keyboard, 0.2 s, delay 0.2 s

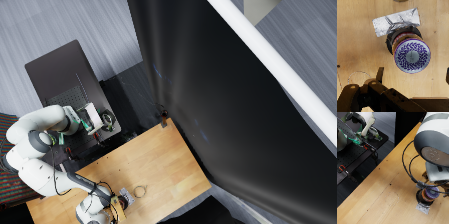R -341 1351 -318, 0 100 0, 45 0 -89, 88. Camera 1539, 0 98 22, 100 0 0

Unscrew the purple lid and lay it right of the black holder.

> d2 f20 s1
